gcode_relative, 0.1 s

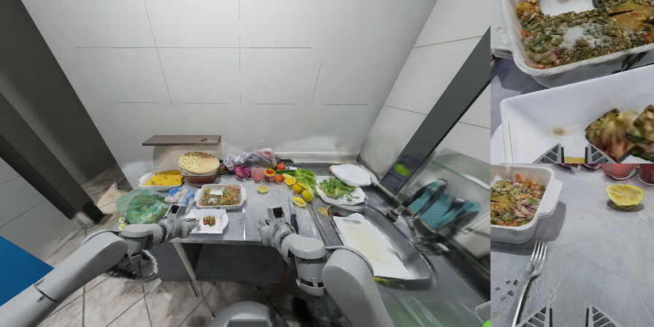R 432 -60 126, 73 16 -67, 21 -98 0, 25. L 495 275 45, 68 -20 -71, -28 -96 -1, 16. Base. Camera 57 25 680, 84 -1 -54, 0 -100 0

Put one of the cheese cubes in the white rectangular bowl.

T1 G91 G1 X0.0 Y0.0 Z0.0 A0.0 B0.0 C0.0 S26.3
T2 G91 G1 X-1.1 Y-0.2 Z-2.2 A-0.1 B0.3 C0.0 S27.4
